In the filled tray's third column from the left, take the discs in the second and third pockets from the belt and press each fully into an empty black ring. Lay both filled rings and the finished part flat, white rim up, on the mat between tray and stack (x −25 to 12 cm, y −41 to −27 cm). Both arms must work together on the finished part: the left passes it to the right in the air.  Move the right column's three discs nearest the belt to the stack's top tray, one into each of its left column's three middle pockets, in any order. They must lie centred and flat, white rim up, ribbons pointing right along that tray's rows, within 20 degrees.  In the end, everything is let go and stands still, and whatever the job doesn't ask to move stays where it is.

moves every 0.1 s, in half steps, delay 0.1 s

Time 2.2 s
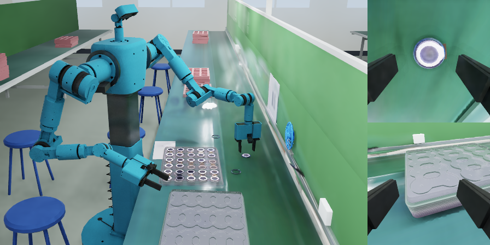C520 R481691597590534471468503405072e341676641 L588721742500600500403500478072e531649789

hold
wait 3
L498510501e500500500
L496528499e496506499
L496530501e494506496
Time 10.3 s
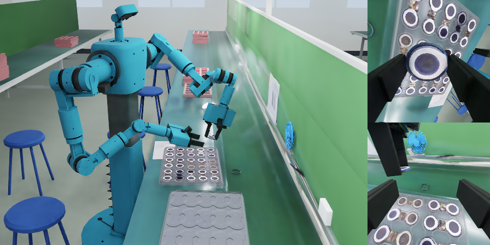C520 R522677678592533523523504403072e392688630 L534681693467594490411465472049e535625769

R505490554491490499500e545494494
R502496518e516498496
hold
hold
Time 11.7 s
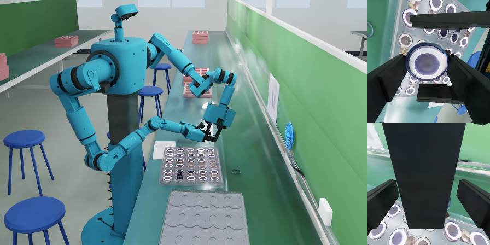C520 R537680693590534527530499404072e413685633 L534681693467594490411465472049e535625769

hold
R499500498500500500471
R500500500500500500471
R500500500500500500483
R499500498500500500494
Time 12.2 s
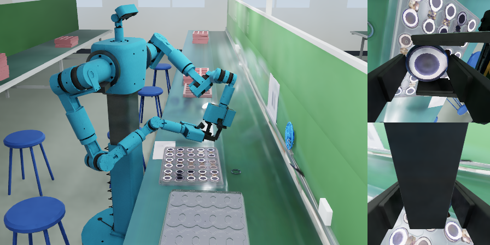C520 R537680693590534528530499405049e413685632 L534681693467594490411465472049e535625769

R500500500500500500495
R500500500500500500495
R500500500500500500505
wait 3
L499500498500500500514
L500500500500500500509
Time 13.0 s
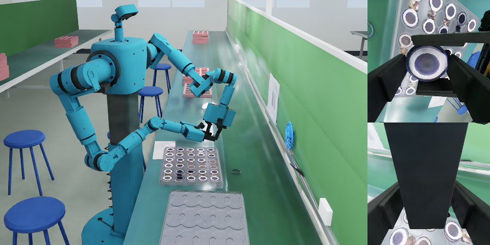C520 R537680693590534528530499405048e413685632 L534681693467594490411465472052e535625769

hold
hold
hold
hold
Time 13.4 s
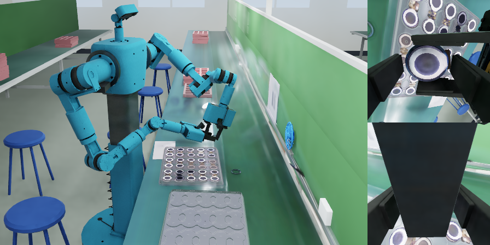C520 R537680693590534528530499405048e413685632 L534681693467594490411465472058e535624769

hold
L516458503
L531414508
L520444503
L506486500
hold
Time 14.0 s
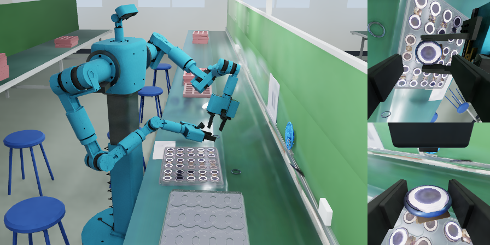C520 R537680693590534528530499405048e413685632 L538670694468594490410466472058e537618768

hold
R500480500
R500460500
R500472500
R501492502e509498490
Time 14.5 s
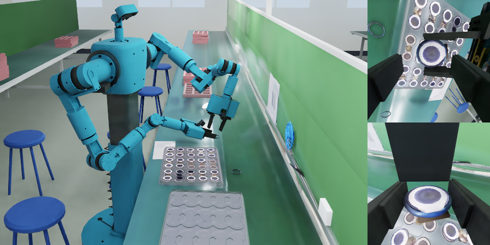C520 R537675693590534527529499404048e415685632 L538670694468594490410466472058e537618768

Re505498490
hold
hold
hold
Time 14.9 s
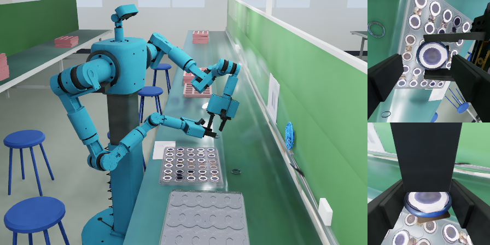C520 R537675693590534527529499404048e416684631 L538670694468594490410466472058e537618768

R500506489502502499500e495502493
R500518464502508499500e481504483
R497536433504516501500e464508472
R491550405504520499500e447510460
R482562385504524499500e430510449
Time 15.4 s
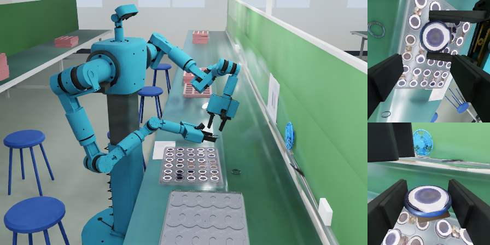C520 R537679683592532521522502402048e410685627 L538670694468594490410466472058e537618768

R469570373503524497500e419506442
R454572372501520496500e408500435
R442576374499518498500e405492432
R431574387497512499500e404484435
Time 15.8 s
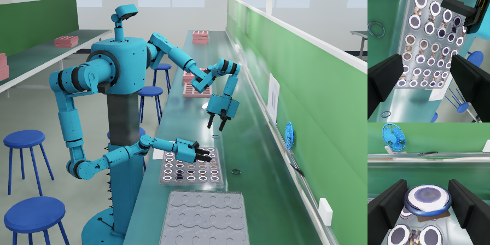C520 R529693657596528506505504400048e393686614 L538670694468594490410466472058e537618768

R423572398494506500500e404478435
R417572413495502504500e409470437
R421566429496498506500e421468446
R426560442494496506500e432466452
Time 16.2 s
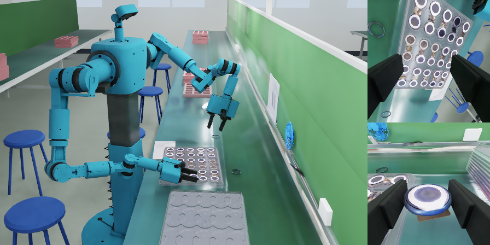C520 R513708636596529502501502400048e374681601 L538670694468594490410466472058e537618768

R435550456494496506500e445468460
R449538470498496507500e460476472
R470522481e477484483
R488508491e491494493
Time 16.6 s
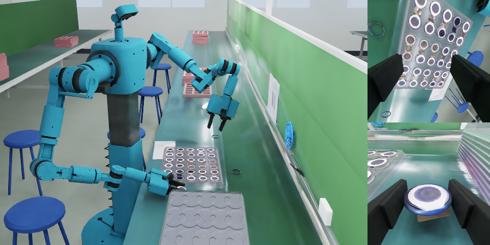C520 R501717628594533504504500400048e363676594 L538670694468594490410466472058e537618768

hold
hold
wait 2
R500502500
R500504500
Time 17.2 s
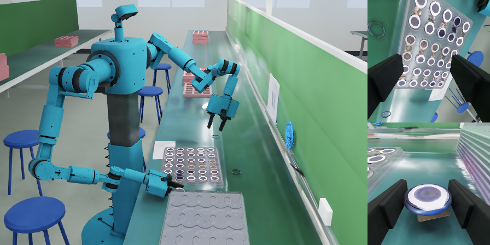C520 R500718627594533504504500400048e362675593 L538670694468594490410466472058e537618768

R500506500
R502506499
R502504499
R501504502
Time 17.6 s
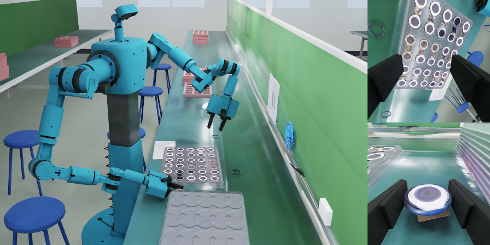C520 R500719627594533504504500400048e362675593 L538670694468594490410466472058e537618768

R500506500
R500506500
R501504502
R501504502
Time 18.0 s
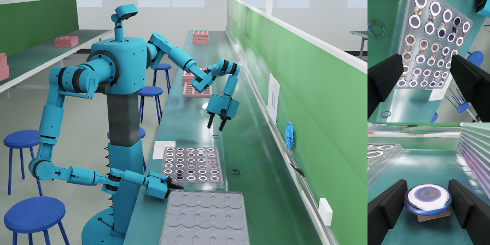C520 R500720627594534504504500400048e362675594 L538670694468594490410466472058e537618768

R500506500
R500506500
R502504499
R502504499
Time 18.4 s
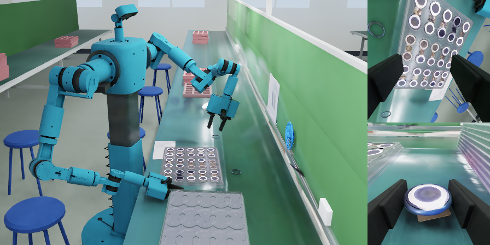C520 R500721627594534504504500400048e362675594 L538670694468594490410466472058e537618768

R500504500
R501504502
R501506502
R500506500
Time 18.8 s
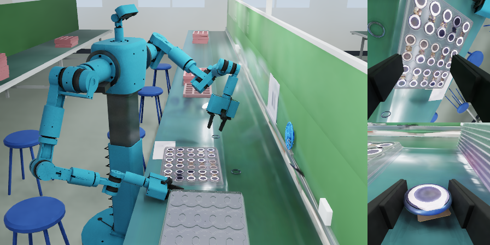C520 R500721627594533504504500400048e362675594 L538670694468594490410466472058e537618768

R500500500
hold
R500500500
R501500502
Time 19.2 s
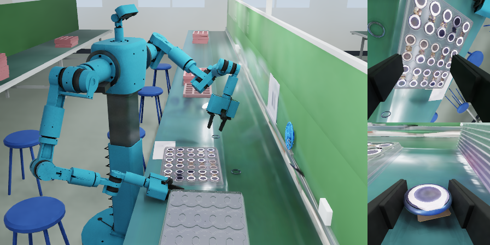C520 R500721627594533504504500400048e363676594 L538670694468594490410466472058e537618768

R501500502500500500520
R500500500500500500520
R500500500500500500510
hold
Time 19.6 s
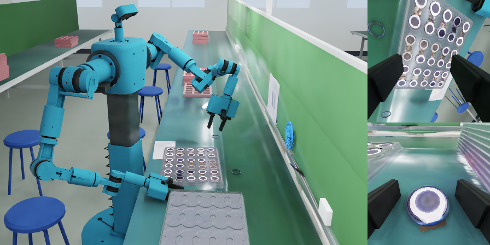C520 R500721627594533504504500400068e363675594 L538670694468594490410466472058e537618768

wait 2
R500454500
R500410500
R507410525
R517420551
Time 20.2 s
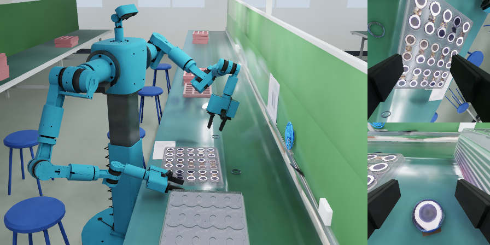C520 R501710628594534503503499400068e363675592 L538670694468594490410466472058e537618768

R523418562
R522418560
R522418560
R524416559
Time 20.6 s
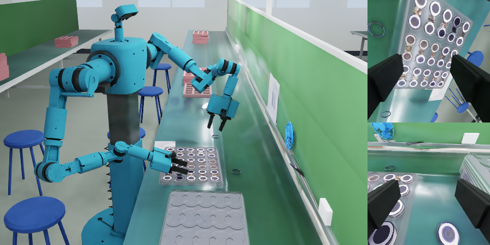C520 R505693640594534503503499400068e373677593 L538670694468594490410466472058e537618768

R515450535
R504486511
hold
hold
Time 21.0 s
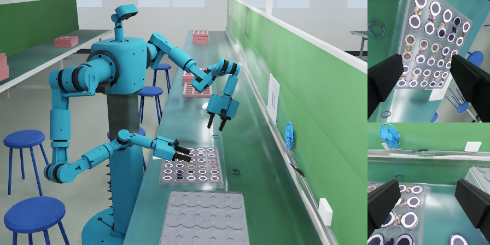C520 R507684646594533504504500400068e381680597 L538670694468594490410466472058e537619768

L499510503499502498500e499512504
L498536507498506494500e492536507
L496566512498512490500e483566512
L489590517496516484500e473592518
L480606520494518483500e461612527
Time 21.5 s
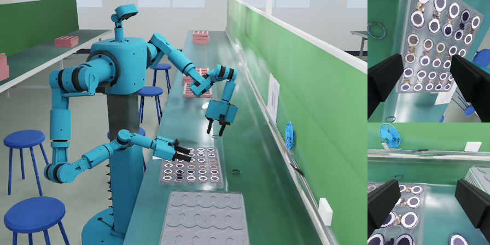C520 R507684646594533504504500400068e381680597 L538680695473596490407471478058e534628770

L473610525491520482500e447622534
L465604526491518480500e435624537
L458594526491516482500e425616540
L456578526489512483500e420606542
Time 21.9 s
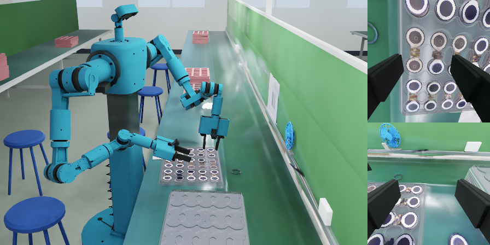C520 R507684646594533504504500400068e381680597 L533702700487598487401486493058e523653777

L456562526488508485500e420594542
L462548524491506488500e428572537
L470534522495504491500e442552527
L479518514e464530517
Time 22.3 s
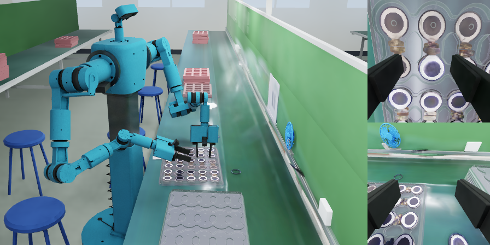C520 R507684646594533504504500400068e381680597 L525715706498598480400498500058e507671785

L492508507e486512507
hold
hold
hold
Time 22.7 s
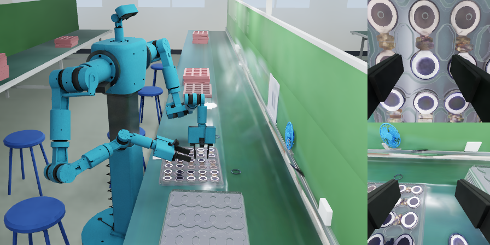C520 R507684646594533504504500400068e381680597 L524716707498598480400499501058e504673787

hold
L500500500497500499486
L501502502497500499486
L499506504500500500494
L501504502
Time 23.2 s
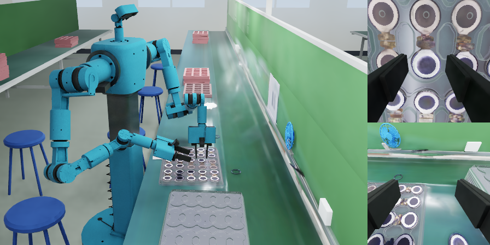C520 R507684646594533504504500400068e381680597 L524716707499598479400499501045e503674787

L501502502
L501504504
L501504504
L501504502
L501504502
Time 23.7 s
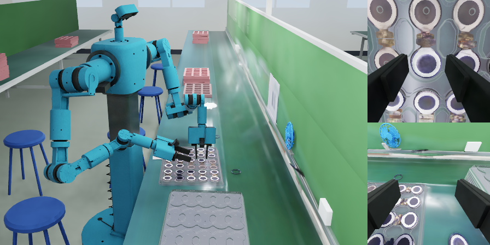C520 R507684646594533504504500400068e381680597 L524717708499598479400499501045e503674788

L501504504
L501504502
hold
hold
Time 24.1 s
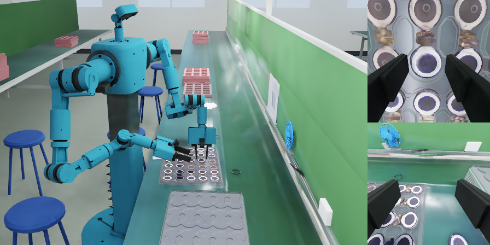C520 R507684646594533504504500400068e381680596 L524718709499598479400499501045e503674789

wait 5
L501500502
L501502502
L498504501
L499504503
hold
L501502502
L501504502
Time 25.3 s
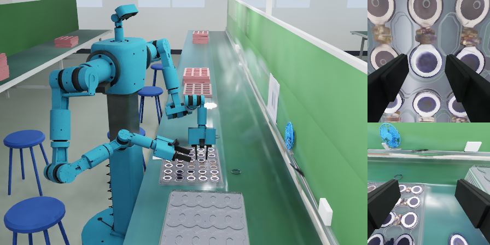C520 R507684646594533504504500400068e381680596 L524718709499598479400499501045e503675789

L501504502
L501504502
L501504502
L501502504
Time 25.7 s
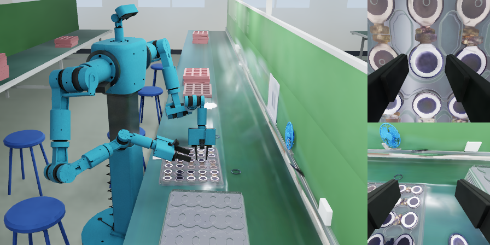C520 R507684646594533504504500400068e381680596 L524719709499598479400499501045e503675790

L501502504e490504497
L501504502e488504496
L498504501
L498504501
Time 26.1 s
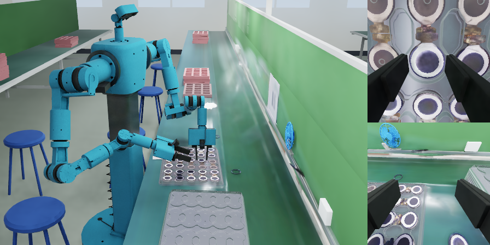C520 R507684646594533504504500400068e381680596 L524719710499598478400500501045e501676790

L501504502
L500502500
L501500497
L501500496
hold
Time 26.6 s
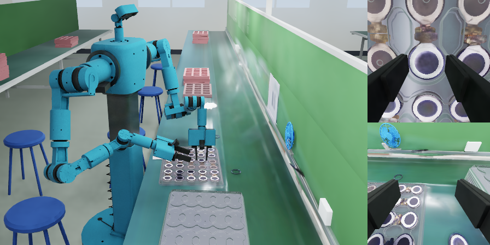C520 R507684646594533504504500400068e381680596 L524720709499598478400499501045e501676790

L501500497
L501500497
hold
hold
